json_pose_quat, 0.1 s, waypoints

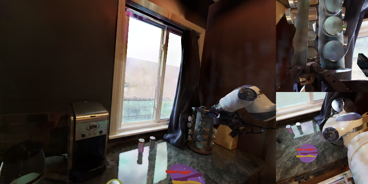R 450 -267 320, 68 -47 -57, 57 82 0, 68. Camera 41 577 528, 86 -51 -10, -50 -86 8
{"arm": {"position": [0.450, -0.267, 0.320], "rotation": [0.444, 0.266, 0.844, -0.141], "gripper": 0.068}}

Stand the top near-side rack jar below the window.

{"arm": {"position": [0.463, -0.274, 0.315], "rotation": [0.445, 0.266, 0.843, -0.144]}}
